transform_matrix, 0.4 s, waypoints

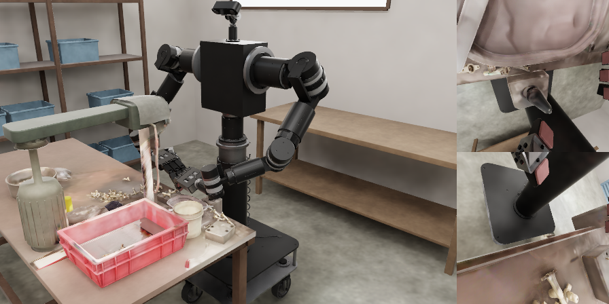R 248 -208 39, -73 66 -18, 66 60 -45, 117, tips -37 84 168, 64 209 226, 58 234 199, 60 252 166. L 310 72 85, -96 -27 -2, -22 74 64, 117, tips -33 -92 165, 52 -217 211, 42 -241 184, 42 -259 152. Base. Camera 1501 1406 924, -67 -66 -34, -70 71 0
right matrix: 0.196 0.659 -0.726 0.248 0.446 0.600 0.664 -0.208 0.873 -0.454 -0.176 0.039; gripper: 0.117; thumb: -0.037 0.084 0.168; index: 0.064 0.209 0.226; middle: 0.058 0.234 0.199; ring: 0.060 0.252 0.166
left matrix: 0.158 -0.219 -0.963 0.310 -0.619 0.738 -0.269 0.072 0.770 0.638 -0.019 0.085; gripper: 0.117; thumb: -0.033 -0.092 0.165; index: 0.052 -0.217 0.211; middle: 0.042 -0.241 0.184; ring: 0.042 -0.259 0.152
base: 0.000 0.000 0.000

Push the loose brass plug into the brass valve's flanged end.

right matrix: 0.196 0.660 -0.725 0.247 0.448 0.597 0.665 -0.214 0.872 -0.456 -0.179 0.040; thumb: -0.037 0.084 0.167; index: 0.063 0.209 0.226; middle: 0.062 0.236 0.200; ring: 0.060 0.254 0.168
left matrix: 0.160 -0.220 -0.962 0.310 -0.619 0.737 -0.271 0.078 0.769 0.639 -0.018 0.085; thumb: -0.032 -0.091 0.165; index: 0.050 -0.216 0.211; middle: 0.045 -0.242 0.185; ring: 0.044 -0.260 0.153
base: 0.000 0.000 0.001
